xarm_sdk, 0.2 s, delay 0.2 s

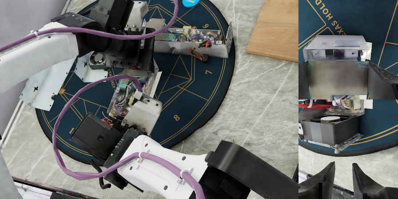R 192 115 60, 46 42 -78, -14 -84 -53, 22. L 428 123 53, 45 -5 -89, -12 -99 0, 68. Camera 5 -206 701, 42 36 -83, 19 -93 -31
right.set_servo_cartesian([191.8, 115.1, 59.9, -145.8, -19.3, -22.0])
right.set_gripper_position(214)
left.set_servo_cartesian([428.3, 122.8, 53.0, -179.8, -27.1, -6.8])
left.set_gripper_position(660)

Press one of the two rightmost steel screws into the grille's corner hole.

right.set_servo_cartesian([194.0, 116.9, 60.8, -145.2, -19.7, -22.5])
right.set_gripper_position(210)
left.set_gripper_position(536)
